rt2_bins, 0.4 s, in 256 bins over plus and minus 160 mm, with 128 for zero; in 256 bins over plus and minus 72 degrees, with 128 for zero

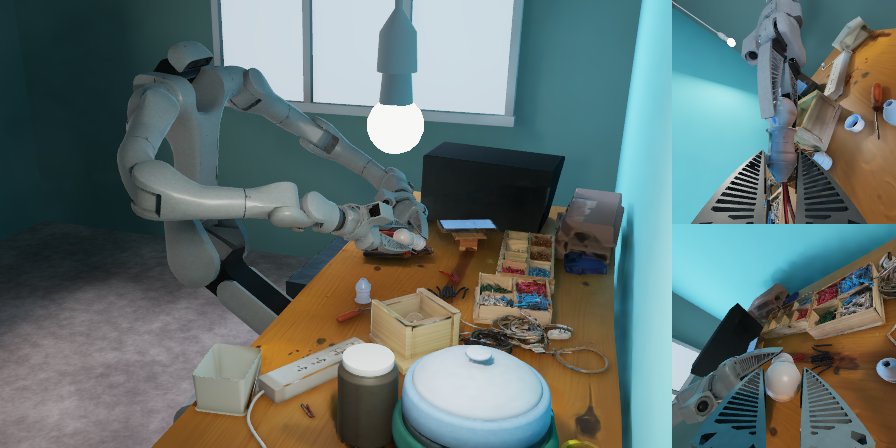R 582 14 181, 41 81 -42, 39 -57 -73, 49. L 605 70 154, 47 -87 -13, -53 -16 -84, 40. Camera 1074 -1590 828, -36 87 -34, 92 39 0

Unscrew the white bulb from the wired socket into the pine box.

0 128 129 128 116 108 139 151 129 129 128 128 128 128 192
